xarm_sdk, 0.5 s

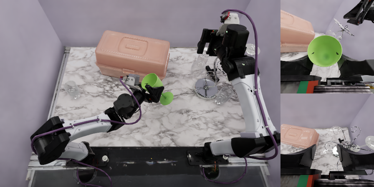R 400 -261 401, 94 -1 -33, -2 -100 -3, 78. L 270 -28 267, 80 -60 9, -54 -65 53, 77. Camera -164 56 955, 50 -2 -87, -2 -100 2
right.set_servo_cartesian([400.2, -261.1, 400.9, -175.0, -70.6, -5.9])
right.set_gripper_position(721)
left.set_servo_cartesian([270.5, -28.0, 266.7, 80.5, -57.2, 61.1])
left.set_gripper_position(717)

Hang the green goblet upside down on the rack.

right.set_servo_cartesian([333.6, -188.3, 426.4, -129.4, -56.1, -45.9])
right.set_gripper_position(850)
left.set_servo_cartesian([316.4, 17.1, 300.7, 76.1, -24.0, 71.1])
left.set_gripper_position(337)
